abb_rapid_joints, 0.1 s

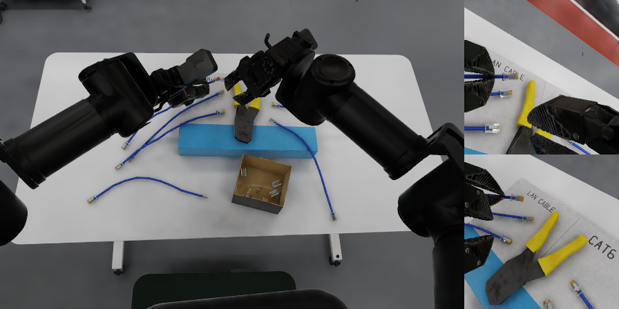R joints -66 -26 66 -75 -157 -1 -66, 603 -35 163, 27 33 -90, -70 -58 -42, 20. L joints -68 29 -77 -78 35 39 -13, 656 36 125, 56 -43 -71, -81 -45 -37, 4. Camera 131 20 862, 40 -7 -92, -2 -100 6
T_ROB_R: MoveAbsJ [-66.3,-26.3,66.5,-74.8,-157.3,-1.5,-66.4], vmax, fine, tool0;
T_ROB_R: g_MoveTo 20.5;
T_ROB_L: MoveAbsJ [-68.0,28.7,-76.9,-78.5,34.6,39.2,-13.0], vmax, fine, tool0;
T_ROB_L: g_MoveTo 4.4;

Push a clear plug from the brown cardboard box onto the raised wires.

T_ROB_R: MoveAbsJ [-64.1,-29.8,65.7,-80.9,-156.0,0.9,-70.1], vmax, fine, tool0;
T_ROB_R: g_MoveTo 21.1;
T_ROB_L: MoveAbsJ [-68.0,23.9,-77.7,-69.4,33.3,35.4,-15.4], vmax, fine, tool0;
T_ROB_L: g_MoveTo 0.0;
